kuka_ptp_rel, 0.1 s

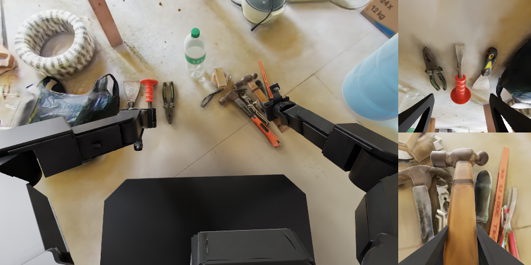R joints -38 34 83 -48 -64 3 5, 491 -277 68, 59 26 -76, 43 -90 2, 33. L joints 48 -38 -94 90 -85 -53 21, 417 218 147, 35 2 -94, 0 100 2, 71. Camera 156 42 951, 24 -4 -97, -4 -100 3

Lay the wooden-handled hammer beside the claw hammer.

R: PTP_REL {A1 0.01, A2 0.47, A3 0.00, A4 -0.87, A5 0.04, A6 -0.24, A7 -0.04}
R: GRIP(0.0)
L: GRIP(71.9)
